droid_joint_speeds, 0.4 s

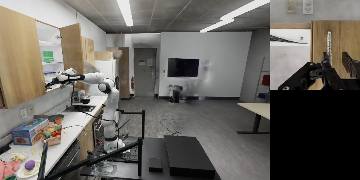R joints -1 -13 -6 -112 24 159 -30, 674 -79 596, 89 6 -46, -8 100 -2, 30. Camera -377 1211 887, 9 -97 -23, -100 -10 0

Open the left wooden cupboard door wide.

[0.00, 0.03, 0.00, 0.03, 0.00, 0.00, 0.01, 0.65]
